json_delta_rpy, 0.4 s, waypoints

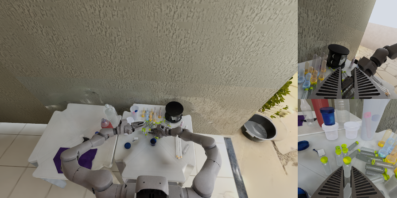R 582 35 35, 28 77 -58, 94 -35 0, 18. L 561 95 218, 43 -88 -21, -83 -47 29, 31. Camera -72 -3 1317, 64 4 -76, 4 -100 -2

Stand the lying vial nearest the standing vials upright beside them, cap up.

{"right": {"position": {"x": -0.1, "y": 2.0, "z": -8.0}, "rotation": {"roll": 0.3, "pitch": -0.3, "yaw": 0.1}, "grip": 0.11}, "left": {"position": {"x": 0.5, "y": 0.2, "z": -0.7}, "rotation": {"roll": 0.1, "pitch": 0.0, "yaw": 0.5}, "grip": 0.27}}
